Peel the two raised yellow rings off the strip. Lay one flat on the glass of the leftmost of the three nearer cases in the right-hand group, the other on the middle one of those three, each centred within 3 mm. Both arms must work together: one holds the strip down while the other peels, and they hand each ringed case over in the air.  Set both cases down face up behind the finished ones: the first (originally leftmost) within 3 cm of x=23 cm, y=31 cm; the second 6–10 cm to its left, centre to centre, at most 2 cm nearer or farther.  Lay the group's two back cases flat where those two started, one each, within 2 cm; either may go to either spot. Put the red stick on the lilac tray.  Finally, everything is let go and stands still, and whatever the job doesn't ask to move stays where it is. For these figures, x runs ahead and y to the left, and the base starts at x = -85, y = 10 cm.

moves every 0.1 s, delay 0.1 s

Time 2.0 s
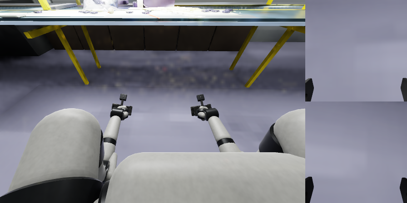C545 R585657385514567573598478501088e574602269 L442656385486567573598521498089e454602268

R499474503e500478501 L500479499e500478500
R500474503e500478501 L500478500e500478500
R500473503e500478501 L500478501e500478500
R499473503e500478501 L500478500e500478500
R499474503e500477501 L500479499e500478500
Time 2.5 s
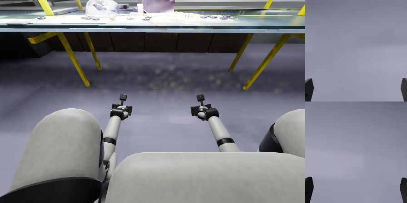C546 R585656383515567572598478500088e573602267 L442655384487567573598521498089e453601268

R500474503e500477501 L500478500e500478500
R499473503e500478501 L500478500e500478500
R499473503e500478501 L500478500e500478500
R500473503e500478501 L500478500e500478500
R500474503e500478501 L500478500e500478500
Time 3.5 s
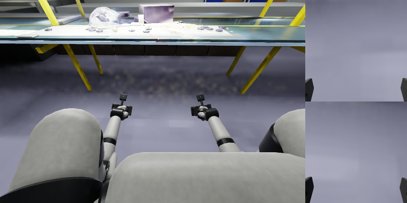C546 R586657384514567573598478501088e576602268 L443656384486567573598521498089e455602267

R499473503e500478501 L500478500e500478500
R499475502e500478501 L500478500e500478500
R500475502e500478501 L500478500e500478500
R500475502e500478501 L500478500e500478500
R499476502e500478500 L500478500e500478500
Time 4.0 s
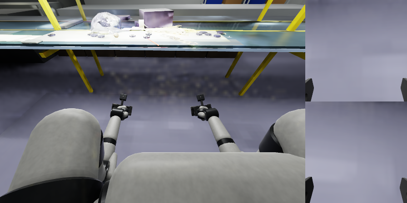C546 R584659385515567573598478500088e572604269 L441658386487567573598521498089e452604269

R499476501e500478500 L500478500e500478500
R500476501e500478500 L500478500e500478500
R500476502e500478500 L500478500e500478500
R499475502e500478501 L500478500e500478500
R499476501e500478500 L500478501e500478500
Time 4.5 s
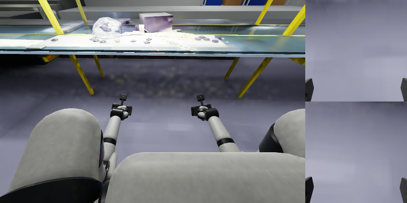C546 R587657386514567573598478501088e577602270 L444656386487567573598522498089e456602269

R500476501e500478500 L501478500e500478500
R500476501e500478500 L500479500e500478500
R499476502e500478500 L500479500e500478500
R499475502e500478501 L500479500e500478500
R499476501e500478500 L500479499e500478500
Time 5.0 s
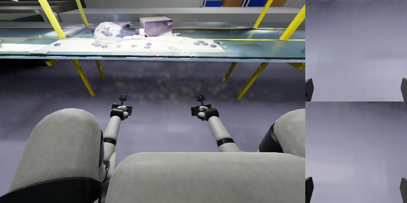C546 R582656386514567573598478501088e572601270 L439655386486567573598522498089e451601269

R500476501e500478500 L500479499e500478500
R500475502e500478500 L500479499e500478500
R499475502e500478500 L501478500e500478500
R499476501e500478500 L501478500e500478500
R500476501e500478500 L501478501e500478500
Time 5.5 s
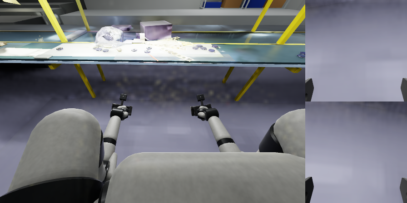C546 R587656383515567572598478500088e575601267 L444655384487567573598522497089e455601268

R500476501e500478500 L501478500e500478500
R499482501e500484500 L501485500e500484500
R499489502e500491501 L501491500e500491500
R500494502e500496501 L501497500e500496500
R500497501e500498500 Le500498500
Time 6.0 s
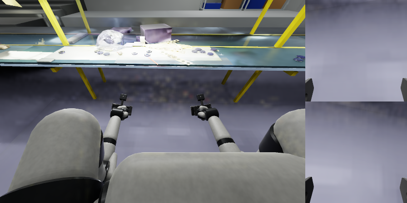C546 R586658384514567573598478500088e575604267 L443658384487567573598522498089e455604267

R499498500e499498500 Le500498500
R499498500e499498500 Le501498500
R500498501
R500497501
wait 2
R500492500e500492500 L500492500e500492500
R500485500e500485500 L500485500e500485500
R500480500e500480500 L500479500e500480500
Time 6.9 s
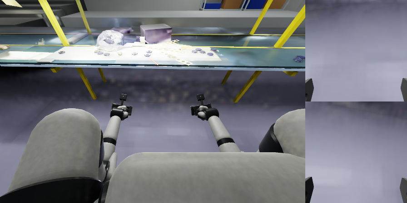C546 R586657384514567573598478500088e575603267 L443657384487567573598522498089e455603267

R500479500e500478500 L500478500e500478500
R500479500e500478500 L500477501e500478500
R500478500e500478500 L500477500e500478500
R500478500e500478500 L500478500e500478500
R500479499e500478500 L500477500e500478500
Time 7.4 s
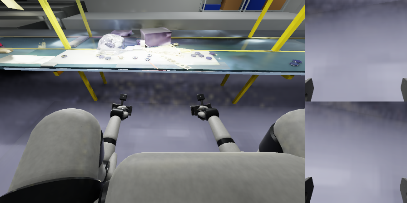C545 R586653383515567573598478499088e574600267 L444653386488567573598522496089e453599269

R500479499e500478500 L500477501e500478500
R500479500e500478500 L500477501e500478500
R500478500e500478500 L500478500e500478500
R500478500e500478500 L500478500e500478500
R500479500e500478500 L500478500e500478500
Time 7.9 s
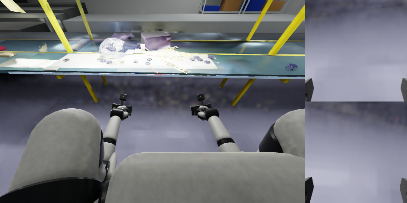C546 R590658383514567573598478501088e579604266 L447658383487567573598522498089e458604266

R500479500e500478500 L500478500e500478500
R500479499e500478500 L500478500e500478500
R500478500e500478500 L500478500e500478500
R500479500e500478500 L500478500e500478500
R500479500e500478500 L500478500e500479500
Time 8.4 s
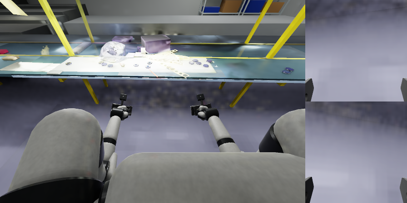C546 R586656388515567573598478500088e574602271 L443656389487567573598522497089e454602272

R500478499e500478500 L500478500e500478500
R500478499e500478500 L500477500e500478500
R500479500e500478500 L500478500e500478500
R500478500e500478500 L500477501e500478500
R500478500e500478500 L500477501e500478500
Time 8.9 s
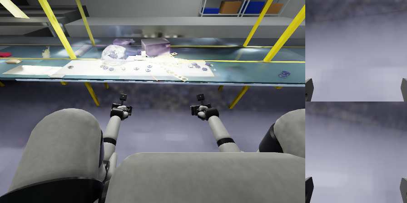C546 R582656385515567573598478500088e570602269 L439656387488567573598522497089e450602270

R500479500e500478500 L500478500e500478500
R500478500e500478500 L500478500e500478500
R500479499e500478500 L500478500e500478500
R500479499e500478500 L500478500e500478500
R500479500e500478500 L500478500e500478500
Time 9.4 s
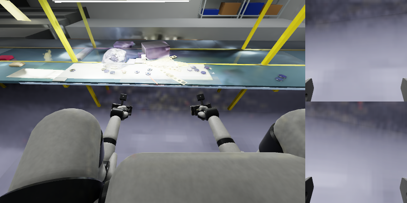C545 R585657386515567573598478500088e573603270 L442657387487567573598522497089e453603270

R500478500e500478500 L500478500e500479500
R500478500e500478500 L500478500e500479500
R500479500e500478500 L500478500e500478500
R500479500e500478500 L500477500e500478500
R500479499e500478500 L500477500e500478500
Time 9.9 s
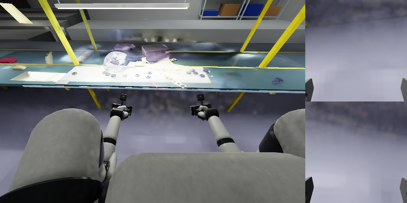C546 R587656384515567573598478500088e576602267 L444656384487567573598522497089e455602268

R500478499e500478500 L500477501e500478500
R500478500e500478500 L500477501e500478500
R500478500e500478500 L501477500e500478500
R500478500e500478500 L501478500e500478500
R500479500e500478500 L500477501e500478500
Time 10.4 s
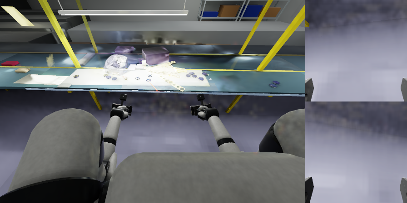C546 R586655383515567573598478500088e573601266 L443655384488567573598522497089e453601267

R500479500e500478500 L500477501e500478500
R500479500e500478500 L500478500e500478500
R500478500e500478500 L500478500e500478500
R500478499e500478500 L500478500e500478500
R500478499e500478500 L500478500e500478500
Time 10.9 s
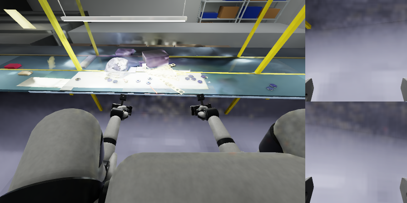C546 R587656384514567573598478501088e577602267 L444656383486567573598522498089e456602267

R500479500e500478500 L500478500e500478500
R500482500e500482500 L500482500e500482500
R500489500e500489500 L500489500e500489500
R500496500e499494500 L500495500e500494500
Re499496500 Le501496500
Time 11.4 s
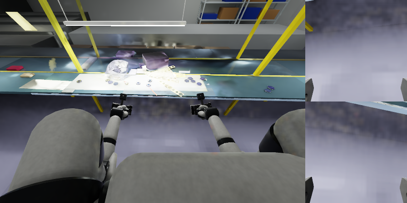C545 R586655384514566574598479500088e575603267 L444656385487567574598522497089e454603268

R501501498e499496500 Le501496500
R500501498e499496500 Le501496500
hold
hold
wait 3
R492499488498493499467 L512498493500508498460
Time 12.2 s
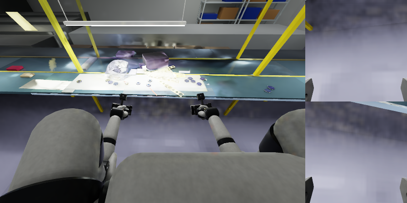C545 R587656384515566573598479500088e576603266 L444656385487567573598521497089e453603267

R483498477495486499467 L523497486500515497460
R479501469493482499479 L527499480499518497460
R481505466493482499500 L526504477498518497460
R481503467493482499500 L525501480499518496462
R480501468493482498500 L526498482500519496478
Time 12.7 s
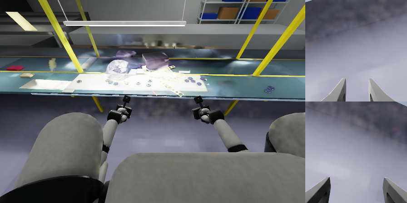C545 R578654373499572570594478525053e586601258 L455654378510568573595516472012e446602260

R479500468493482498500 L527497482501519496500
R479501468493482499500 L528497481500519496500
R480502467493482499500 L527499480500519496500
R480501467493482499500 L527497481500519496500
R479500467493481499500 L527498481500518496500
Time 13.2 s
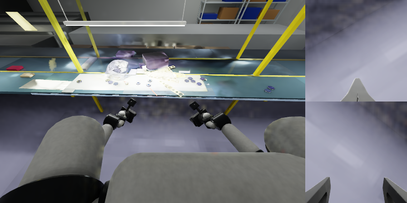C545 R568654358481579558581480555053e598594251 L469653369538566565581510443000e437598254

R480500468494481499500 L528497481500518496500
R480500469494482499500 L528497481500519496500
R479499469494482498500 L528496481500519496500
R479498470494481498500 L527496482501519496500
R480496471495481498500 L525494484501519497500
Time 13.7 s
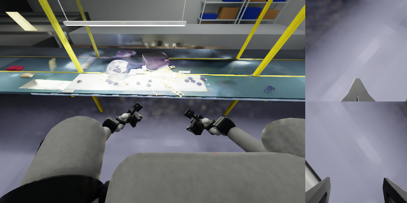C545 R557655341467586539560487579053e608585249 L484652359561563548559504420000e432595253

R482494475496482498500 L524495485501518497500
R481495473495482499500 L523497485501518498500
R481495473495481499500e510476512 L524498483501519497500
R482494474495481498500e509477514 L523497484501518497500
R491494488498489498500 L512499492501511499500
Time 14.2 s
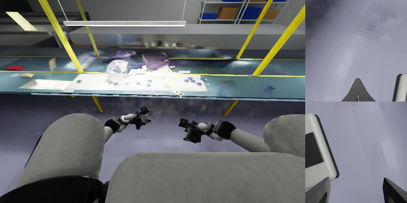C545 R547654325459589517532496595053e613576252 L497650349578558525530501405000e430593256

R492493492499491499500 L512498494501509499500
R488496486498489500500 L514498492501511498500
R486496483497488500500 L516497491500512498500
R492496492499492499500e502488510 L509498496501507499500
R496495499500496500500e502487511 L508497497501506499500
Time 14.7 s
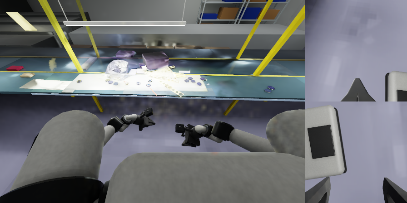C545 R542653318458591506515501599053e614572255 L504649344583555511513500401000e431592259

R501496505 L509499495501506499500
R503497505 L509499496501506499500
R500498502 L507499497501506499500
R499498502 L506499497501506499500
R499498502e501492506 L507499497501505499500
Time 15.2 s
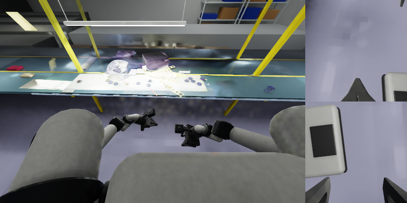C545 R542653318458591505513501599053e615569257 L508649342585553503504500400000e432592261

R500498502e501490508 L507499497501505499500
R500497503 L505499498501504500500
R501498502 L502500500
hold
hold
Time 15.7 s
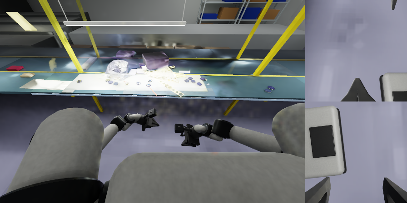C545 R541652318458591505513500599053e615567259 L510648341585553499499500400000e433592262

hold
hold
B505500500
B510500499
B515500499
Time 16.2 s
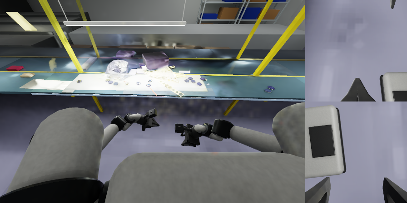C545 R541652318458591505513500599053e615567259 L510649341585553499499500400000e433593263

B518499499
B519499500
B519499500
B519499500
B519499500
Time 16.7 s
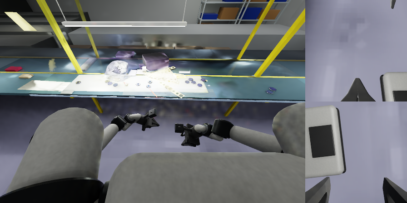C546 R542653319458591504511500599053e617567261 L510649341585553501500501400000e435593261

B520499499
B520498499
B520498499
B520498500
B519498500
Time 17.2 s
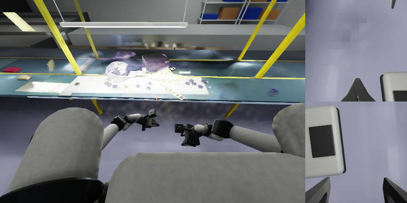C546 R542652320458591505512500599053e616566261 L511648342585553499499501400000e435592263

B519499500
B519499499
B519499499
B519498499
B520498500
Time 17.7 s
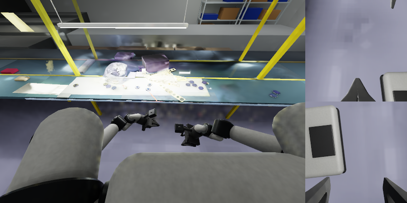C545 R543651321458591505511500599053e618566263 L511648343585553500500501400000e436592263

B520498500
B520498499
B520499499
B519499499
B519499500
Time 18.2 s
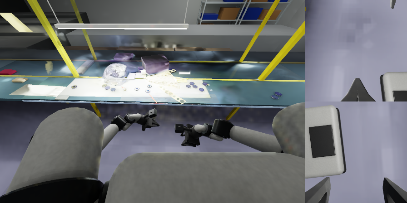C545 R542651323458591505511500599053e617565265 L510647345585553500500501400000e435591265

B519498500
B519498499
B520498499
B520498499
B520498500
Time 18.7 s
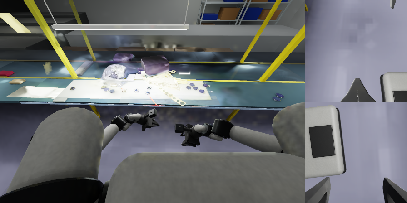C546 R542651319458591505512500599053e616565260 L510647342585553499499501400000e434591262

B519498500
B519499499
B519499499
B519499499
B520499499
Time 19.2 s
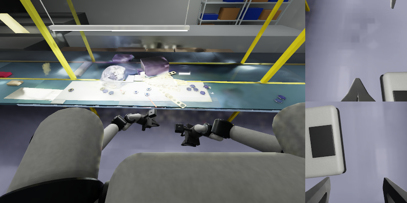C546 R540652318458591506513500599053e614567258 L509649341585553498498501400000e432593262

B520498500
B520498500
B520498499
B519498499
B519498500
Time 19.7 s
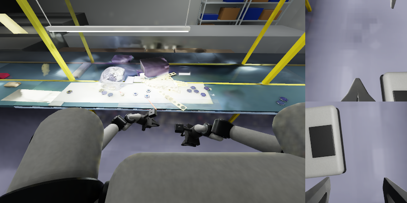C546 R539652316458591505512500599053e613566257 L508648338585553499499501400000e432592259

B519498500
B519499499
B520499499
B520499499
B520498499
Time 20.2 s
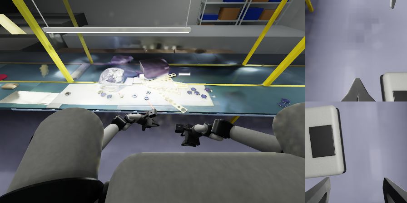C546 R541654321458591505513500599053e614568262 L509650344585553499498501400000e433594265

B519498499
B519498500
B519498500
B519499499
B520499499
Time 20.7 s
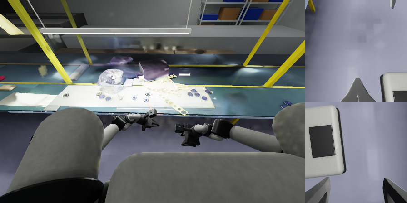C546 R541653318458591505513500599053e614568259 L509649341585553499498501400000e433593263

B520499499
B520498500
B520498500
B519498499
B519498499
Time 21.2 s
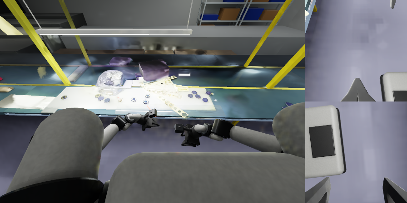C545 R542652321458591504511500599053e617567263 L510648343585553501500501400000e435593262

B519498499
B519499500
B520499500
B520499499
B520498499
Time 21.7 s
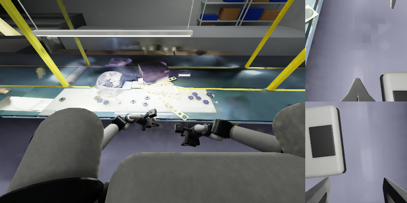C547 R542655316458591505512500599053e616569258 L510651339585553499499501400000e434595260

B520498499
B519498499
B519498500
B519499500
B519499499
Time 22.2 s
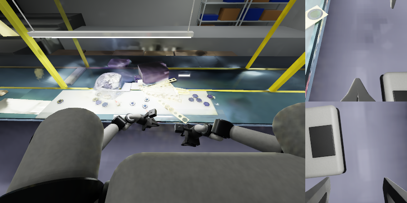C546 R541654318458591505513500599053e615568259 L510650341585553499499501400000e434594262

B520499499
B520498499
B520498500
B519498500
B519498499
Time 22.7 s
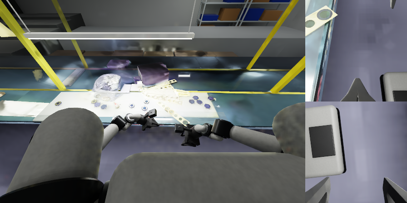C545 R540652325458591505513500599053e614566266 L509648347585553499499501400000e433592268

B519498499
B519498499
B520499499
B520499500
B520499500
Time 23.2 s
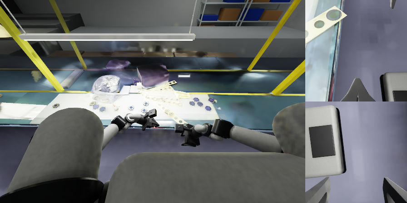C546 R540651320458591505513500599053e613566260 L508648343585553499498501400000e431592264

B520498499
B519498499
B519498499
B519498499
B519499500
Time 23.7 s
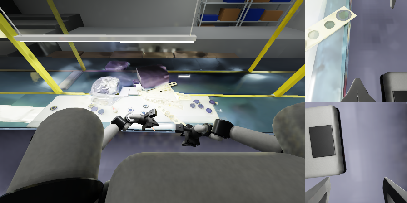C546 R544655319458591505512500599053e618569260 L513651341585553500499501400000e437595262

B520499500
B520499499
B520498499
B519498499
B519498499
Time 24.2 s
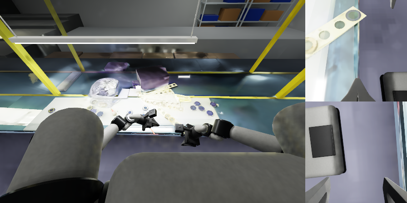C546 R541652318458591505513500599053e615566259 L510648341585553499499501400000e433592262

B519498499
B519498500
B520498500
B520499499
B520499499
